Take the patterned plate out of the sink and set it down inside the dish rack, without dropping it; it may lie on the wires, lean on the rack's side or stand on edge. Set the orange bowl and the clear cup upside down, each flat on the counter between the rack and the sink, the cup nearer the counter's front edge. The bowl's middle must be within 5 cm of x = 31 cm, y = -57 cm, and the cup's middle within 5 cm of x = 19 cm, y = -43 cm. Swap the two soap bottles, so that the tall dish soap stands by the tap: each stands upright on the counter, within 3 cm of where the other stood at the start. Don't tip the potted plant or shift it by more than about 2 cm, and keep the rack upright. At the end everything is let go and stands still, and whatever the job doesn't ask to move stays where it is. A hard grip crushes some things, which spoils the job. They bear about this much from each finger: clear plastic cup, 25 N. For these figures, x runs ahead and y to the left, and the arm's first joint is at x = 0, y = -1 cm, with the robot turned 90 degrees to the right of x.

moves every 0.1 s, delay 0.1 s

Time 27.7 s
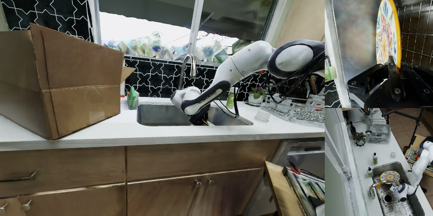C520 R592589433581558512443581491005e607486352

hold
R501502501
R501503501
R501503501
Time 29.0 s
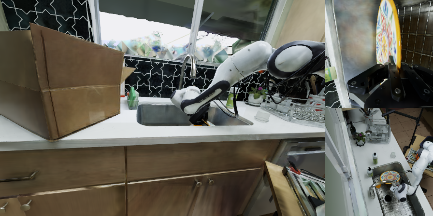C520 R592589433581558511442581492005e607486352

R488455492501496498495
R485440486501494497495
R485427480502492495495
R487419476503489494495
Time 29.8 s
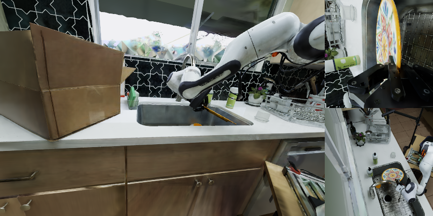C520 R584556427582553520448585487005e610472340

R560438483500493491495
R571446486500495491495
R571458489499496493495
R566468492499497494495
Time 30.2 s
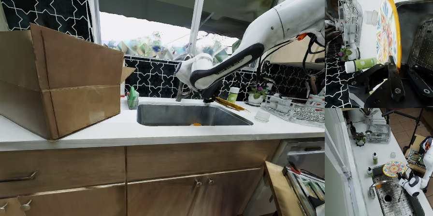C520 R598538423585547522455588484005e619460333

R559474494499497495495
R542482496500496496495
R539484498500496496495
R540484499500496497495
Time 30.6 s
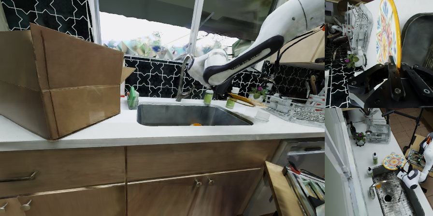C520 R614531421588544518458589483005e628453328

R545483501500496497495
R537485502501496497495
R539485502501496498495
R540485503500496498495
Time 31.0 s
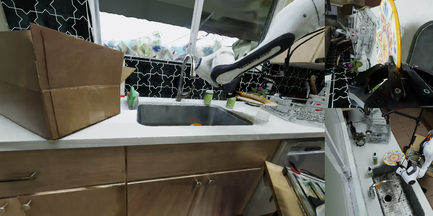C520 R626528420589542515461590482005e633450326

R544484504500496498495
R536487504500496498495
R537487504501496499495
R539487504500496499495
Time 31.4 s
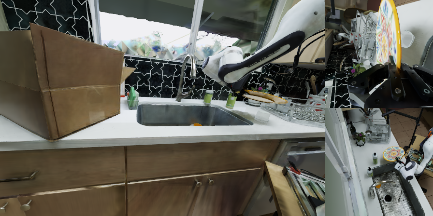C520 R637524420591540512462591482005e638448323

R543485505500496498495
R535487505501495498495
R537487506501496498495
R538487506501496498495
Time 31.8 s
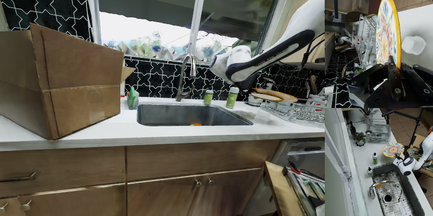C520 R649520420592539508463591481005e643447321

R542485506500496498495
R534488506501495499495
R535487506501495499495
R537486507500495499495
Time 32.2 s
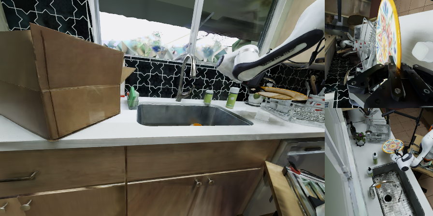C520 R660517421592538505463591480005e647445319

R542485507500496498495
R533488507501495498495
R535488508501495498495
R536488508500495498495
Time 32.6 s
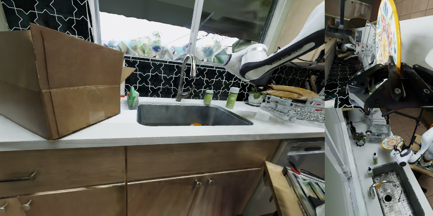C520 R672514421593537502464591480005e651444317

R541486509500496498495
R533488509501495498495
R534489509501495498495
R535489510501495498495
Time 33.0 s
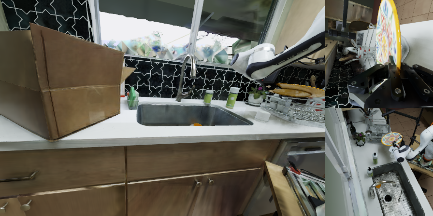C520 R684511422593537499464591479005e654444316

R540489511500495498495
R532490510500495499495
R534491511500494499495
R536491512500494499495
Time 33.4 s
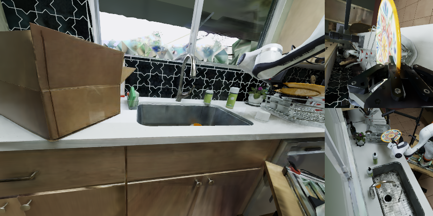C520 R695509423593536496464591479005e656444315

R540491513500494498495
R532493512501494498495
R533494513501494498495
R534496514500494499495
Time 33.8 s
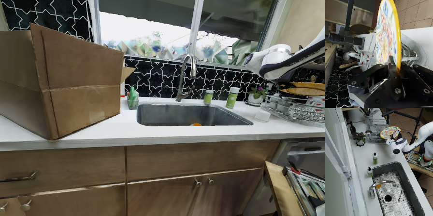C520 R707507424593536495464590478005e658444314

R539496516500494499495
R532496515500494499495
R533498517500494498495
R534500519500493498495
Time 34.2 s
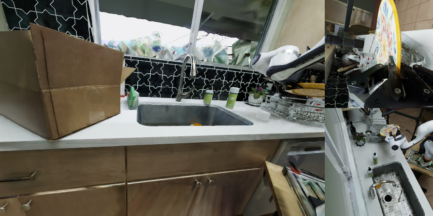C520 R719508424593537494462590477005e660444315

R539502522499493498495
R531501521500493498495
R533503522499494498495
R534505524499493498495
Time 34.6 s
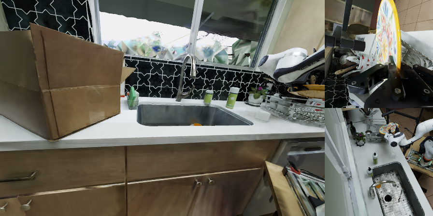C520 R730510425592538494462589475005e661444316

R538507526499493499495
R531504525500494498495
R532506525500494498495
R533508526499493498495
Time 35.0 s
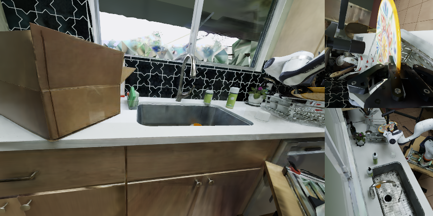C520 R741513427592539494460588474005e662445319

R537512527499493499495
R530509525499493498495
R531512524499493498495
R531515525499493498495
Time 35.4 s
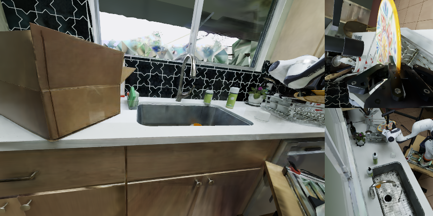C520 R752517429591540494460587472005e662446325

R534519525500493499495
R526514523500494499495
R523515522500494498495
R517515521500494498495
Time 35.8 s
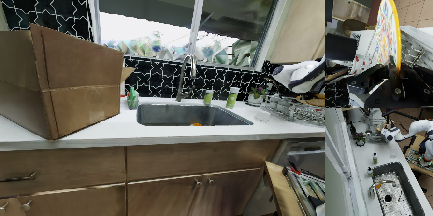C520 R761523431591541495459586470005e662449331

R515516521500494499495
R511513519501494499495
R509512517502494499495
R506510516502495499495
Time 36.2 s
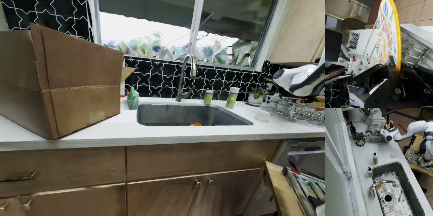C520 R765528433591541495460586468005e662451336

R504509515503495499495
R503509515503495498495
R502507515503495499495
R502507515503496499495
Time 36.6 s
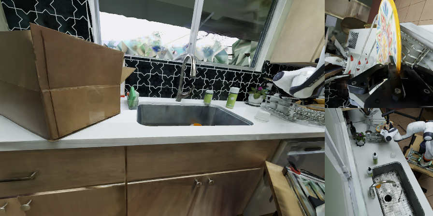C520 R767531433591541496460586467005e662452338

R501507514504496499495
R501508514504496499495
R500507513504496499519
R500505513503495499519
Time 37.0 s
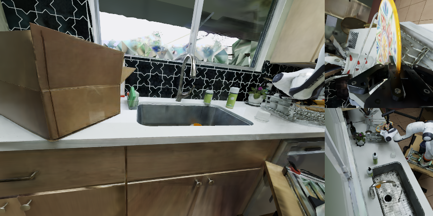C520 R767533433591540495461586467006e662453340

R500504512503495500518
R498507511503496501508
R497509510503496501500
R497510509503496501500
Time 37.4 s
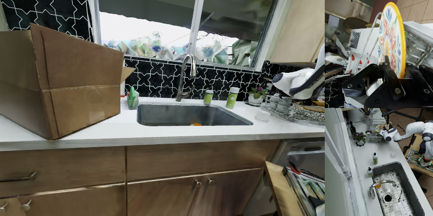C520 R768532434592539496462587467024e662453340

R497510508503496501500
R498509505502498501500
R498507501
R499504499
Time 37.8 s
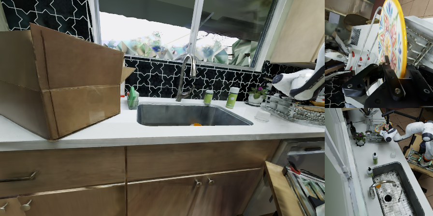C520 R768533437592539500463587468024e662453341

R499501499
hold
hold
hold
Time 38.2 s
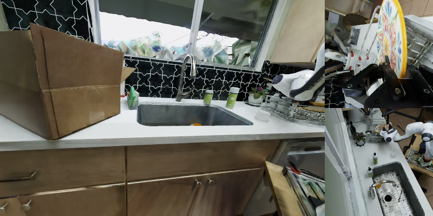C520 R768534437592539500463587469024e662453341

hold
hold
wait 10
R493502499499501503500
R487503499499501506500
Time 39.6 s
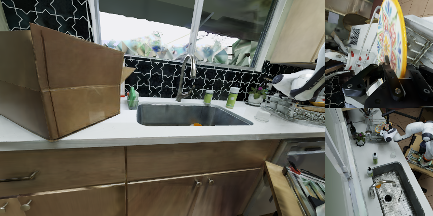C520 R767534437592540500462587469024e662453341

R482501499498502509500
R479498498498503511500
R478489497497504510500
R478481496497504509500
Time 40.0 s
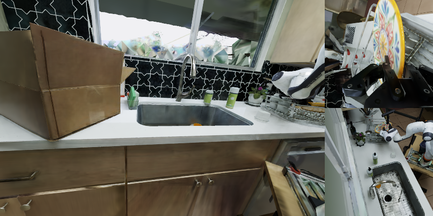C520 R763534437589546500456584469024e662452339

R476481497497504507500
R473483498498503506500
R466475498498502504500
R459466498498502502500
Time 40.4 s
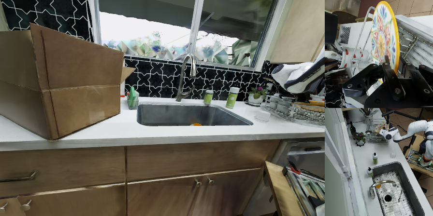C520 R757529437586551498450581469024e662450334

R454466500500502503540
R450472500502502505540
R450481500504502506540
R464492499502502505540
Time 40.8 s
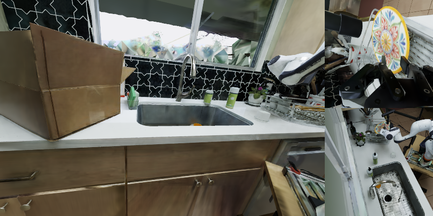C520 R745517438585552499450582472041e661447327

R463499500504503506540
R460503501507504508533
R453503503510504509523
R461504501508504508513
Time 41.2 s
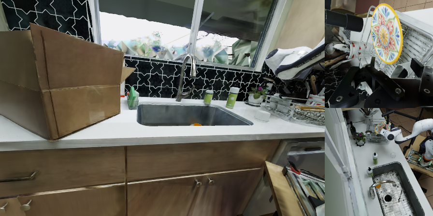C520 R734513440583556503446581477080e661446323

R459505502509504508500
R457507502511504510500
R452508504512504511500
R448509506514504512500
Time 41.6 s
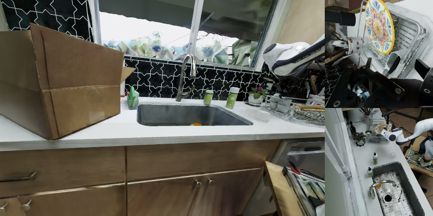C520 R723511443579560509441580487089e660445319

R446510508515504513500
R450511508514504512500
R450513510514504513500
R450515512515503514500
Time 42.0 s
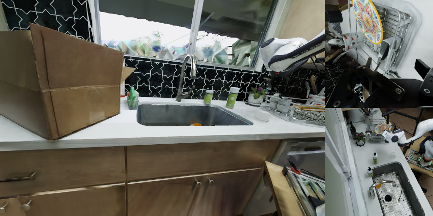C520 R711509445575564516435576499089e660444316

R455516512514503514500
R454517513515503514500
R452517513515503515500
R458517511513503514500
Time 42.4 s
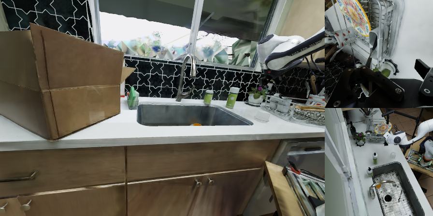C520 R697510450568569526427567513089e660444314

R456518511514503515500
R454519513515503516500
R461519511512503514500
R458520511513503515500
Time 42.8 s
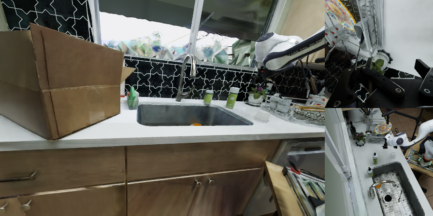C520 R685511454560571537420555524089e660443312

R455520513514503516500
R462519510511502514500
R460518511512503515500
R458518512513503516500
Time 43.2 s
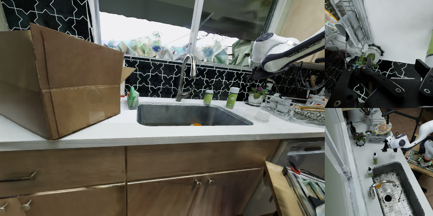C520 R674513458552572546415541532089e660443312

R464516511511503514500
R463516511511503514500
R464515512511503513500
R465515513511502513500
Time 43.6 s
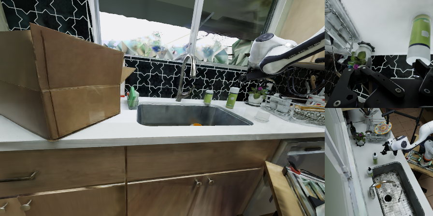C520 R663514461544571555411525538089e659443312

R475515510507502509500
R478515509506502508500
R480514510505502507500
R480514510505502507500
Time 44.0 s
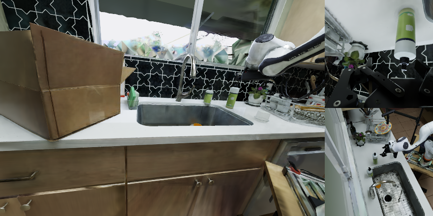C520 R656514463538569561410513541089e659443312

R481515510504501506500
R484516509503501506500
R486516509502501505500
R487515509502501505500
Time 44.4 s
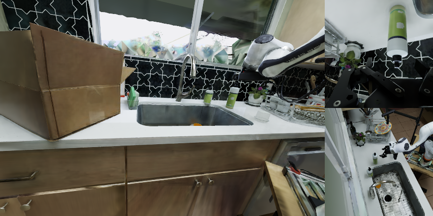C520 R651514464535568565410506542089e658443312

R486515509502501504500
R486515509502502504500
R489515508501501503500
R492515507500501503500
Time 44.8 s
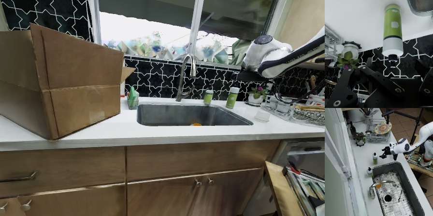C520 R649515465533567567410502543089e658443313

R495514507
R496514506
R496514506
R497514506
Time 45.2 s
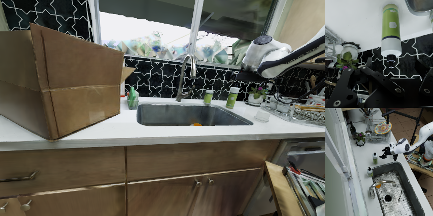C520 R648515465533567567410501543089e658444313

R497512506
R498509505
R499503504
R500499504
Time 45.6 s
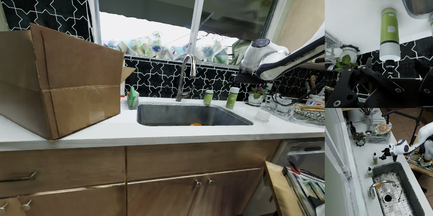C520 R647519466532568566410501543089e657444315

R500497502
R500497501
hold
hold
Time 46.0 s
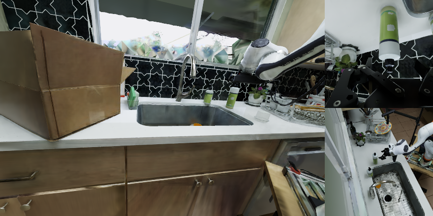C520 R647518467532567567410500543089e657444316

hold
hold
hold
hold
R505511509
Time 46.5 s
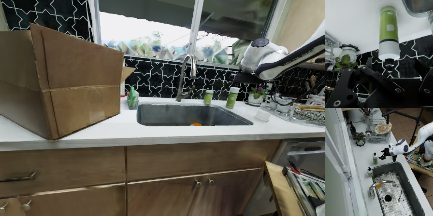C520 R647518467532567567410500544089e656444316

R509521520
R511525526
R513529533
R514530536
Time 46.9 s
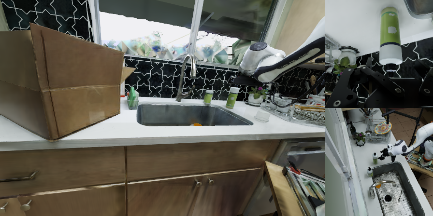C520 R649523470532568566410500544089e655445320

R513526533
R512522530
R510518527
R507511520
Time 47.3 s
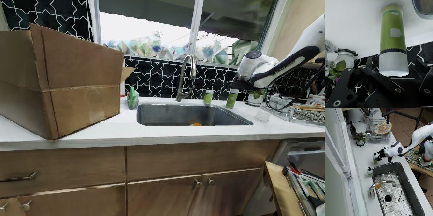C520 R653531478532569565410501543089e652448330

R505506514
R503503510
R502500506
R502500504
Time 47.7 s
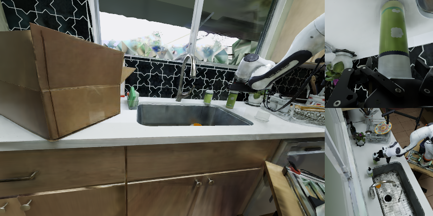C520 R654534482532568565410501543089e651450334

R502500503
R502500503
R502501503501500500460
R502501503501500500460
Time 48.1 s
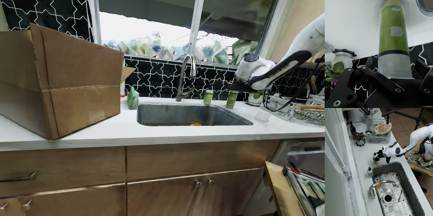C520 R654534482532568566410500544087e651450334

R501501502501500499460
R500500501501500499465
R499500500500500499475
R499500500500500500479
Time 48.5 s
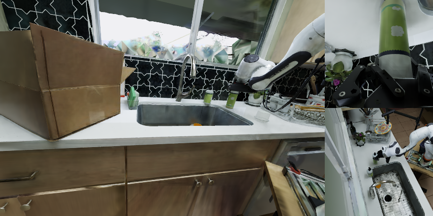C520 R655534483532568566410500544061e651450335

R499496500500500500480
R499492500500500500480
R499482500
R499472500
R499472499
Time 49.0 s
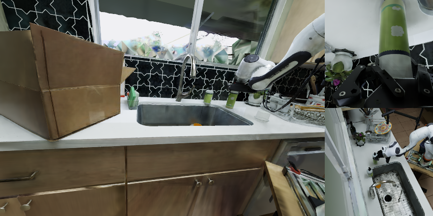C520 R654534483532568566410500544061e651450335

R501475498
R502480496
R503484494
R502485494
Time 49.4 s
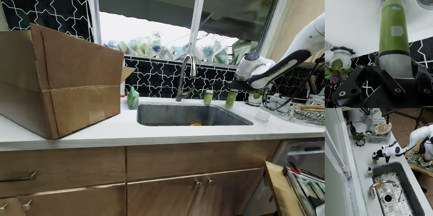C520 R654531485531567567410498543061e651450334

R502485494
R502486494
R501490496
R501495497
